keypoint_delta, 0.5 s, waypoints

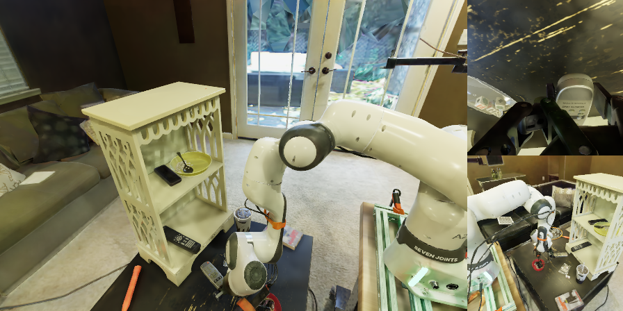R -76 906 501, -32 86 39, -75 1 -66, 40. Camera 968, -2 52 86, 100 4 0

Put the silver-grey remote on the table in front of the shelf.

R503535500466502470526500523
